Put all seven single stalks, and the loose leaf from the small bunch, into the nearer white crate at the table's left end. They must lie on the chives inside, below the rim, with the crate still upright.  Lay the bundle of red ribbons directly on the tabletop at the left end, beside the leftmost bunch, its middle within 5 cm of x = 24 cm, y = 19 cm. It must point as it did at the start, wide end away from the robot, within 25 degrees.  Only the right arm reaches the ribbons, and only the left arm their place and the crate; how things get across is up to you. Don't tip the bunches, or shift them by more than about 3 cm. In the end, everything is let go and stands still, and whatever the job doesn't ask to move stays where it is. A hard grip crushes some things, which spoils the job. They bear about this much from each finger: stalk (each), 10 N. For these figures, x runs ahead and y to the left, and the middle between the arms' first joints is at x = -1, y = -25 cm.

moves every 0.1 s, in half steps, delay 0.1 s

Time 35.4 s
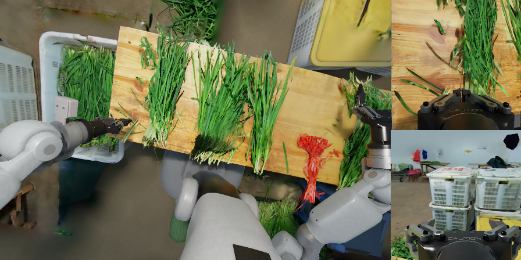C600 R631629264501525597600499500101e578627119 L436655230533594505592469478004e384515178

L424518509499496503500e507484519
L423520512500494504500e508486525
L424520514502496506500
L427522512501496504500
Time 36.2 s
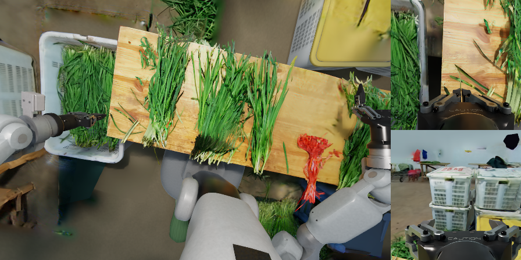C600 R631629264501525597600499500101e578627119 L408663234529595507594473482004e384515183

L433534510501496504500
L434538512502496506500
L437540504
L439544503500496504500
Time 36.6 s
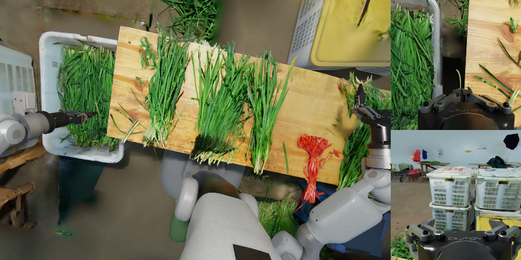C600 R631629264501525597600499500101e578627119 L396670236527596509595475484004e383520187

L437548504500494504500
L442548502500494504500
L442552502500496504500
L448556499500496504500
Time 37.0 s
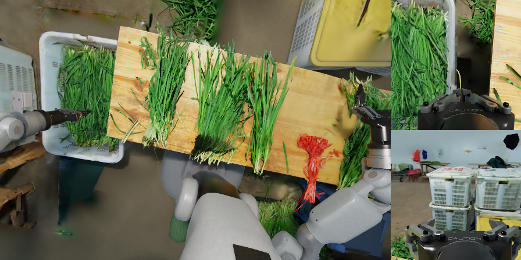C600 R631629264501525597600499500101e578627119 L385679237524597510596477486004e382528190

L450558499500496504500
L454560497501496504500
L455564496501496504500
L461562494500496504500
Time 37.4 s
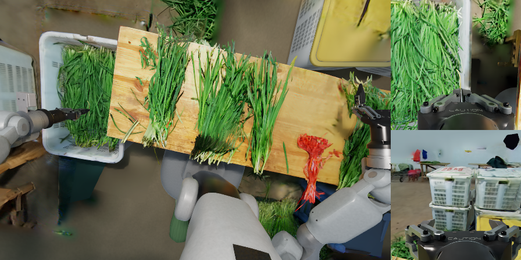C600 R631629264501525597600499500101e578627119 L377689238522597511597479488004e382537193

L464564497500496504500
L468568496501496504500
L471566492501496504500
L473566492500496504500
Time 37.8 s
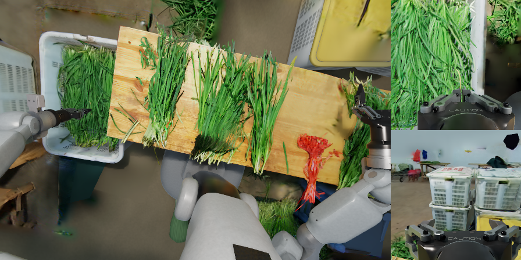C600 R631629264501525597600499500101e578627119 L371704237519597512598482490004e383552195

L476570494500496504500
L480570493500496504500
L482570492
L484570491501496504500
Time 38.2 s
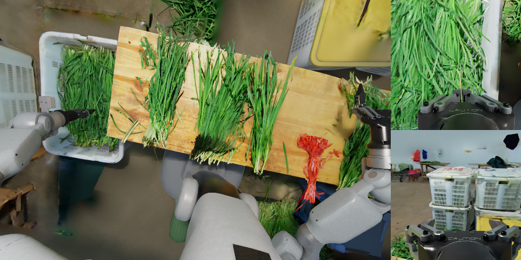C600 R631629264501525597600499500101e578627119 L367718236517598513598484493004e386565197

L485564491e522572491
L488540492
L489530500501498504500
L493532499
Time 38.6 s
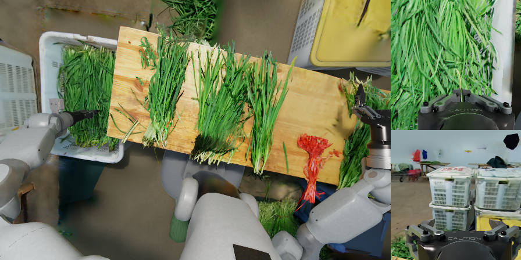C600 R631629264501525597600499500101e578627119 L366728235515598514599486494004e390578196

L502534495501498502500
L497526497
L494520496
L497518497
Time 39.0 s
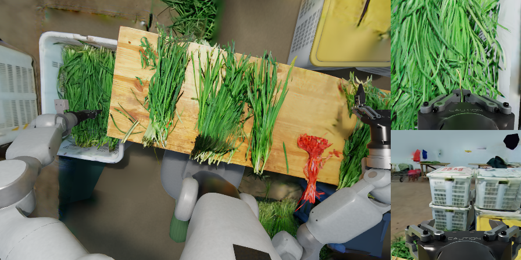C600 R631629264501525597600499500101e578627119 L366734234514598514599487495004e393584196

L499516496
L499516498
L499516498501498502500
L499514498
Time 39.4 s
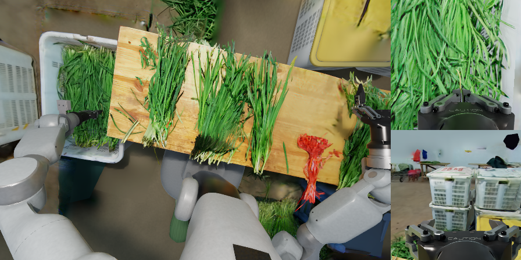C600 R631629264501525597600499500101e578627119 L365737234513598515599487495004e395588196

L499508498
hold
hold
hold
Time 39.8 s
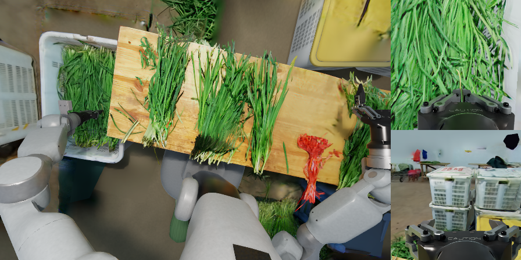C600 R631629264501525597600499500101e578627119 L365738234513598515599488496004e396590195

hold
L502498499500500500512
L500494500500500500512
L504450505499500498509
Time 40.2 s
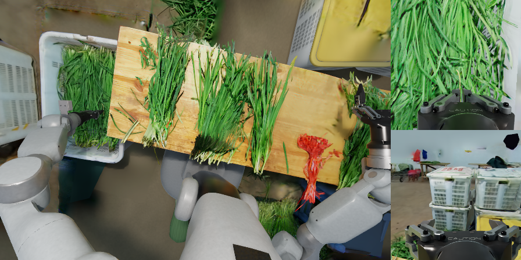C600 R631629264501525597600499500101e578627119 L365738234513598515599488496010e395587195

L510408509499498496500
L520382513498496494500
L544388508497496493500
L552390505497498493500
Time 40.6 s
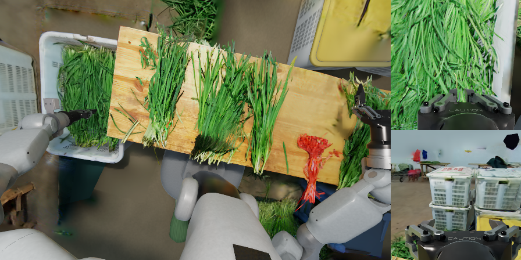C600 R631629264501525597600499500101e578627119 L365720236513598514599487498015e386568195

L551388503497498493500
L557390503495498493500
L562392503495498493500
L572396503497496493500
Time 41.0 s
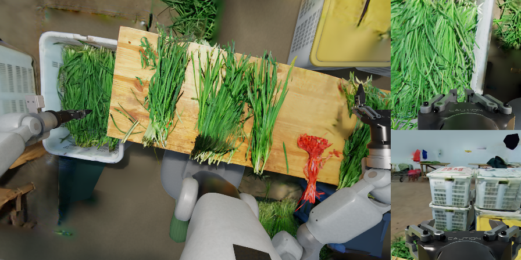C600 R631629264501525597600499500101e578627119 L374697237516598512599484501015e382543194

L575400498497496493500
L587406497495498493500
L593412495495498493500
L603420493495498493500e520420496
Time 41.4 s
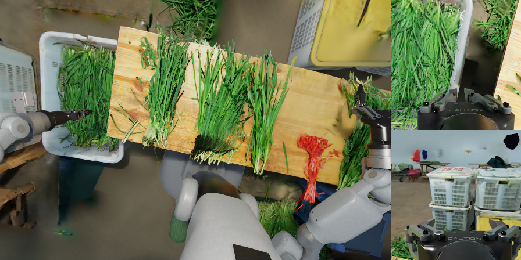C600 R631629264501525597600499500101e578627119 L387677237519598510598481505015e383524191

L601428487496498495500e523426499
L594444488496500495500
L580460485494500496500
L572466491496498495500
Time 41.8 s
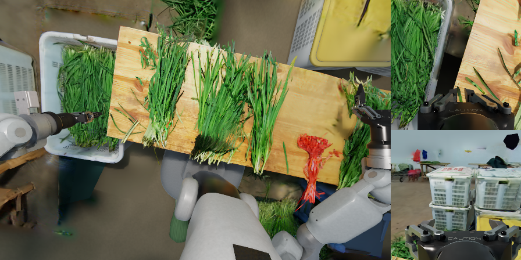C600 R631629264501525597600499500101e578627119 L403665236521597508597478507015e387512190

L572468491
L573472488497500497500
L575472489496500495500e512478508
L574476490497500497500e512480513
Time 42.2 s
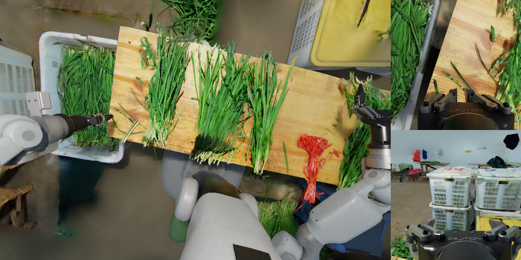C600 R631629264501525597600499500101e578627119 L419658233523597506597476510015e388507188

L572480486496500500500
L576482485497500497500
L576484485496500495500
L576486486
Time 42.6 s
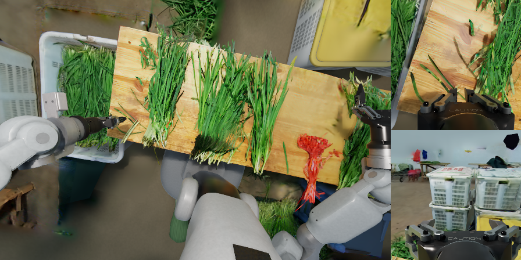C600 R631629264501525597600499500101e578627119 L433655231524597503596475512015e389506190

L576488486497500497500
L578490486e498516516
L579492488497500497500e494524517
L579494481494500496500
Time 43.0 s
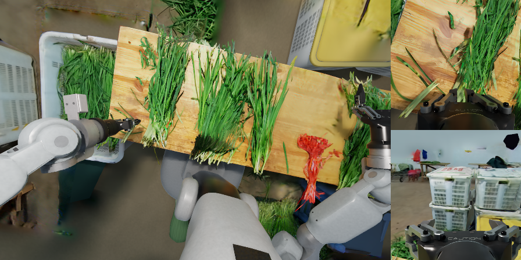C600 R631629264501525597600499500101e578627119 L447653229525597502596475513015e388509191

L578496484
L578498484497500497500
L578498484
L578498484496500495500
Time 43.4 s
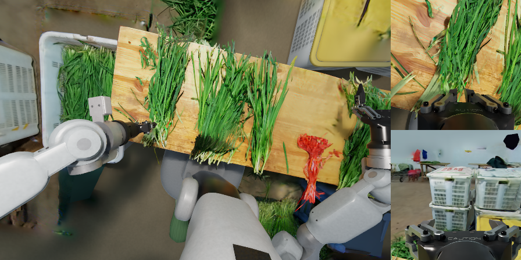C600 R631629264501525597600499500101e578627119 L460653226526596499595474515015e386518193

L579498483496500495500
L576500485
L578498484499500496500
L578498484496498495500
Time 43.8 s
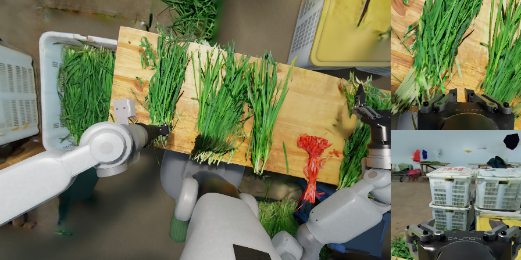C600 R631629264501525597600499500101e578627119 L476653223527596497595473516015e382540194

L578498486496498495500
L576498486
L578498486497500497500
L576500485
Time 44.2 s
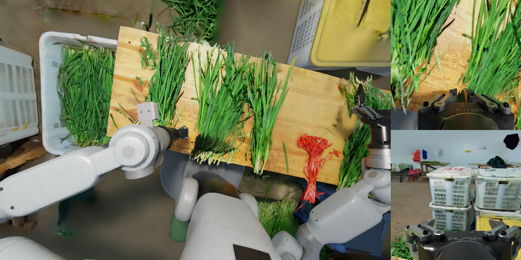C600 R631629264501525597600499500101e578627119 L491653220529596495594472518015e386567195

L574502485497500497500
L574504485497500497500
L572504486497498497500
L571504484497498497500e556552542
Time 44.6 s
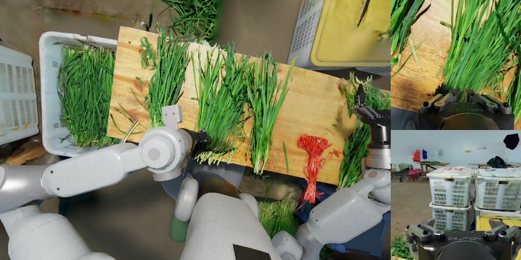C600 R631629264501525597600499500101e578627119 L506654217530595493594471519015e396587199

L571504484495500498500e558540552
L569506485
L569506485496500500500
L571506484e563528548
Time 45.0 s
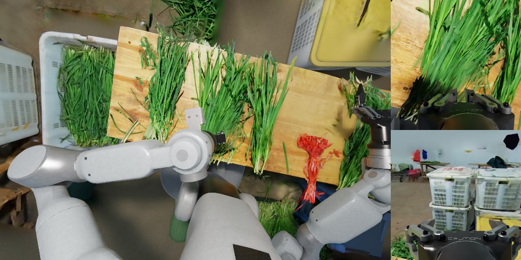C600 R631629264501525597600499500101e578627119 L520654214532594491593471521015e409598207

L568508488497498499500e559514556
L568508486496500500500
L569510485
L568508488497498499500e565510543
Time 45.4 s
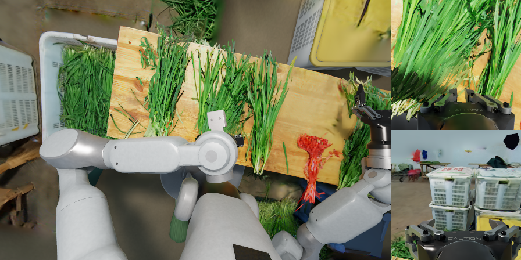C600 R631629264501525597600499500101e578627119 L535655211533594488593471522015e422603215

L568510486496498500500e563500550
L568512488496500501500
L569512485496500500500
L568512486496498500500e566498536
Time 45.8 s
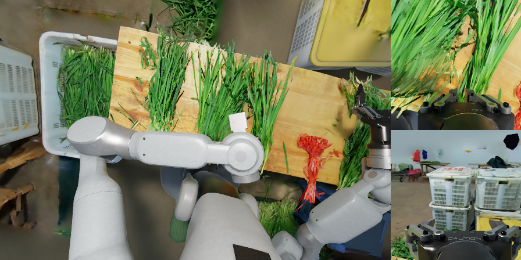C600 R631629264501525597600499500101e578627119 L549657208533593486592471524015e436606223

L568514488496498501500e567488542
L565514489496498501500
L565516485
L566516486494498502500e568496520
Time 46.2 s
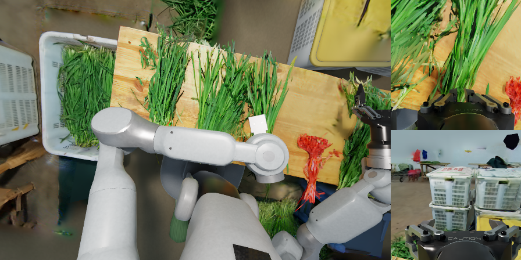C600 R631629264501525597600499500101e578627119 L563659205534593483592471527015e449606228

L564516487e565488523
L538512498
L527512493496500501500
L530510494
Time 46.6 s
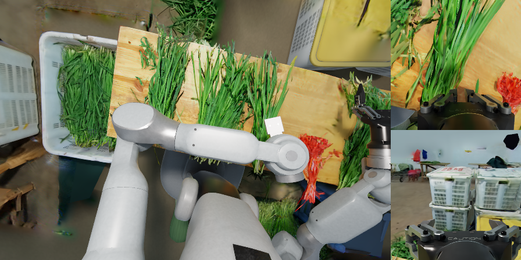C600 R631629264501525597600499500101e578627119 L573661203533592482592472528015e460606230

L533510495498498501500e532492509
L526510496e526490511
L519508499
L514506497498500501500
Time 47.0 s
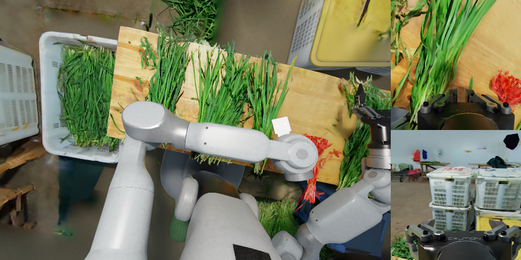C600 R631629264501525597600499500101e578627119 L579663202533592480592473529015e466605231

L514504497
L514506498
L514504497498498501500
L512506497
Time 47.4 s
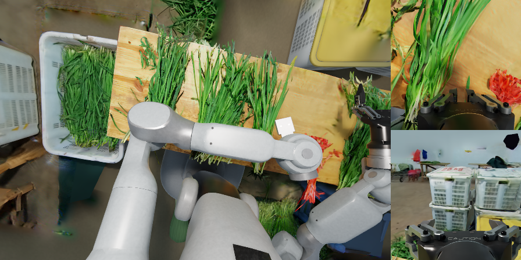C600 R631629264501525597600499500101e578627119 L582664201533592479592474530015e469606231

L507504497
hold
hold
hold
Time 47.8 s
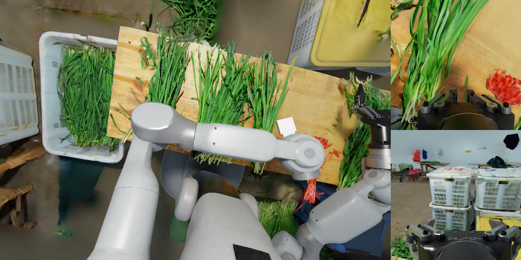C600 R631629264501525597600499500101e578627119 L584664201533592479592474531015e471606230

L517508478497502497500
L536518455495504493500
L529516460496504495500
L526522464496502495500
L533526463497502493500
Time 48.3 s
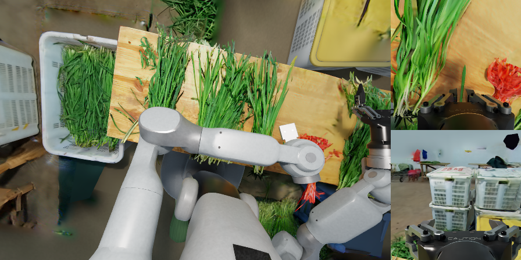C600 R631629264501525597600499500101e578627119 L589667194536590476591471530015e474609227

L524524464
L517524478499502498500
L516528485499500496500
L509530485e505520474
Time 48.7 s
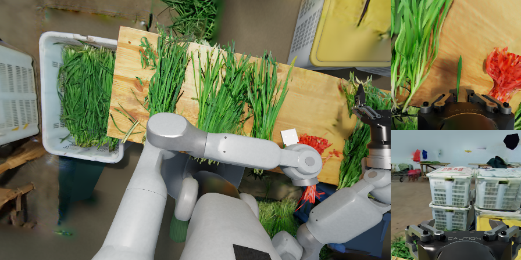C600 R631629264501525597600499500101e578627119 L595672188539588474590469529015e476612223

L509524490e506516476
L509516490497502499500
L507512495
L502514499
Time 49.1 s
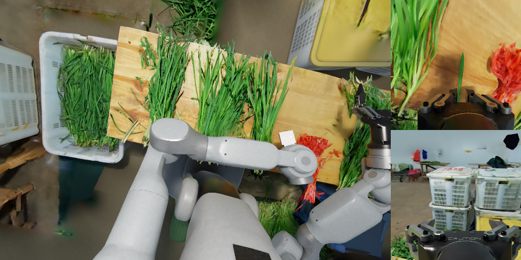C600 R631629264501525597600499500101e578627119 L596676185540588473590468529015e477614219

L502514499
L500514500
L500512500
L500510500
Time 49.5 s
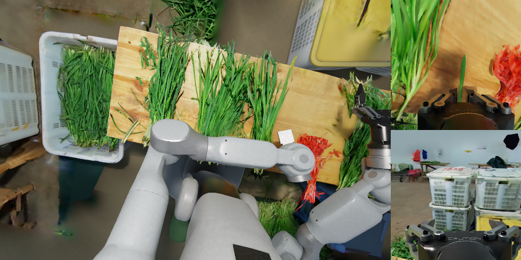C600 R631629264501525597600499500101e578627119 L597679185540588473590468529015e477615218

L498506501
L496506501
L496506501e499506492
L496506501
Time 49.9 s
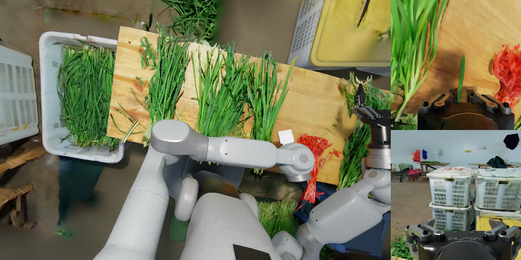C600 R631629264501525597600499500101e578627119 L597679185540587472590468529015e477615218

L496506501
L496506501
L496506501
L496506501
L494506502
L494506502
L496506501
L496506501
L494506502
L494506502501500502490
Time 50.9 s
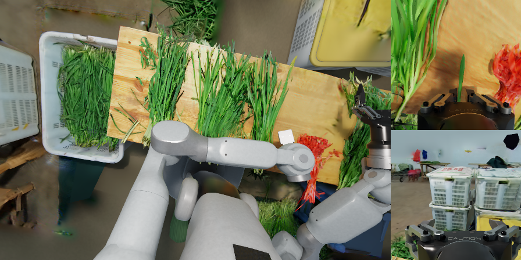C600 R631629264501525597600499500101e578627119 L597679185540587472590467529015e477616217

L496508501501500502490
L496484501501500502494
L498458501
L490420506
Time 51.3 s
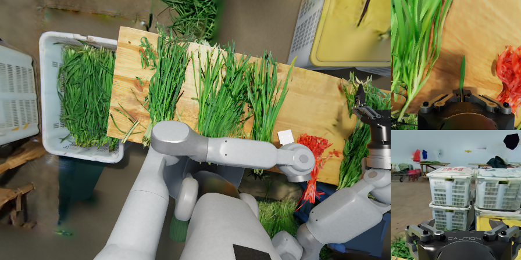C600 R631629264501525597600499500101e578627119 L596678185538588473591470529004e477615218

L480398508
L487428505
L501468497
L501492497
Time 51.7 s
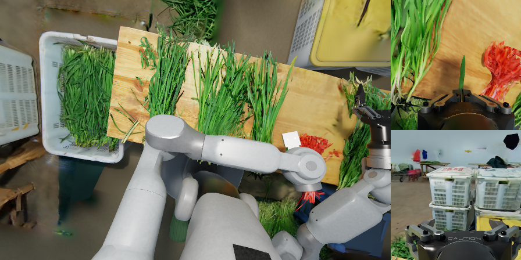C600 R631629264501525597600499500101e578627119 L593665187539588473591469529004e475613222

L502494499
L502494499
L502494499
L502494499
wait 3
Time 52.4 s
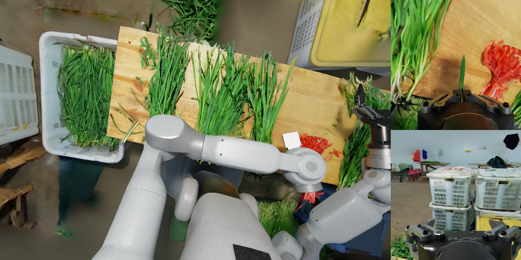C600 R631629264501525597600499500101e578627119 L593665186539588473590469529004e474612222

hold
L475488512502498499500
L452478526502496499500
L443472534502494499500
L441472526
L435476522504498499500
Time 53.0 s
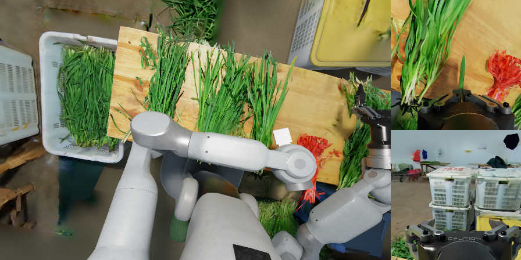C600 R631629264501525597600499500101e578627119 L583661191540588475590468531004e466611225

L435478522e435478520
L434480518e434476518
L434484518503500501500
L432484514503502501500
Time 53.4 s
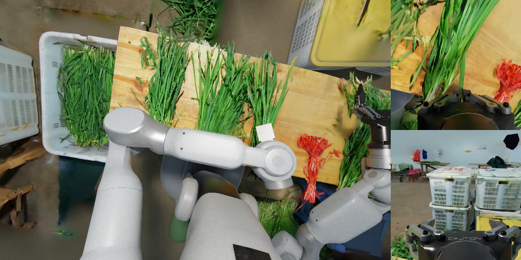C600 R631629264501525597600499500101e578627119 L570657196540589477589468532004e452607227

L432484514504502500500
L430488513
L430488509503504501500
L430490509
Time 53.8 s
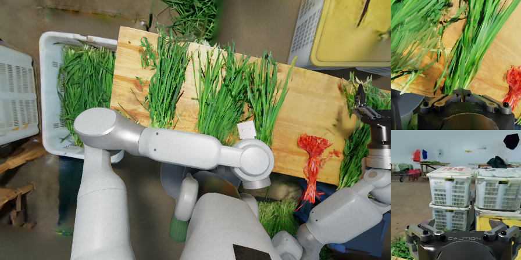C600 R631629264501525597600499500101e578627119 L556654199539590478590468530004e438602227

L430490509503504501500
L428492509
L429492507503504501500
L429494507503504503500
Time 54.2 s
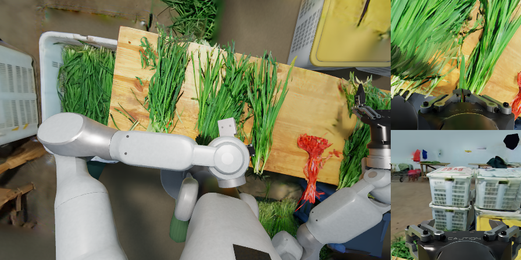C600 R631629264501525597600499500101e578627119 L541653201537590479591469527004e423596225

L431494506
L429494505503504501500
L427496506503504501500
L429496505503504501500e434458460
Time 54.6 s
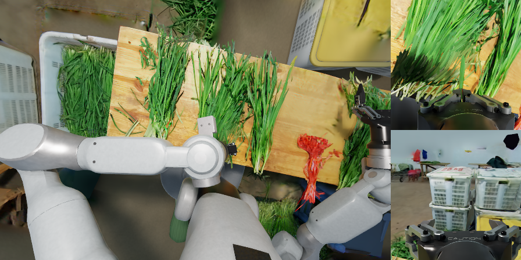C600 R631629264501525597600499500101e578627119 L528652203536591480592469524004e411588221

L429498505503504503500e437454456
L429496505503504503500
L429496505503504501500
L428498503503504501500
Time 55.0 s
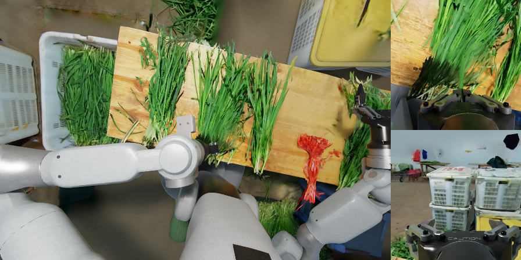C600 R631629264501525597600499500101e578627119 L512651204534592480593470520004e397576212

L426500504503504503500
L428500503503506503500
L428500503503506503500
L426500504503504503500
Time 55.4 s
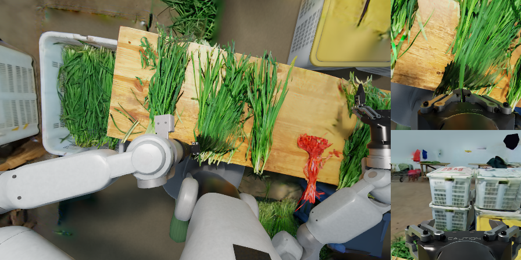C600 R631629264501525597600499500101e578627119 L497651205532593481594471515004e387561203

L426500504503504503500
L425502502503506503500
L425502500503506503500
L425502500
